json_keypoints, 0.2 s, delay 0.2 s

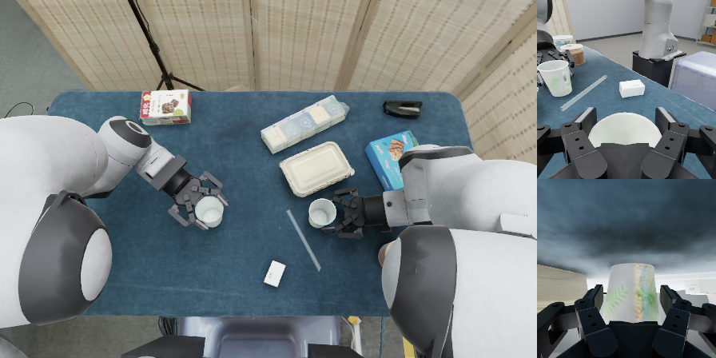R 439 -179 35, -5 89 -45, -100 -6 0, 63. L 409 112 102, -54 -78 -31, -82 57 0, 67. Camera 244 -36 821, 35 2 -94, 6 -100 0
{"right": {"points": [445.2, -286.2, 89.4, 480.2, -176.8, 35.4, 397.5, -181.6, 35.6]}, "left": {"points": [474.1, 205.1, 139.7, 373.3, 136.4, 102.4, 444.3, 86.8, 102.3]}}

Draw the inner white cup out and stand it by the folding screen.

{"right": {"points": [445.8, -294.1, 91.7, 492.2, -184.6, 36.8, 387.3, -190.4, 36.9]}, "left": {"points": [476.6, 212.8, 118.4, 366.2, 152.5, 82.1, 450.1, 90.0, 81.7]}}
